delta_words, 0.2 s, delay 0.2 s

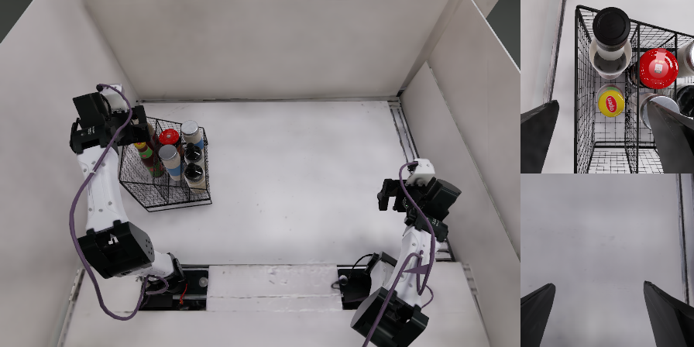R 407 802 382, -2 57 82, 100 0 3, 91. L -389 673 516, -11 65 75, 99 -1 14, 92. Camera 940, -1 87 49, 100 1 0

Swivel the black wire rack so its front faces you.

R right 11 down 5 near 3 tipaway 0 L tipaway 0
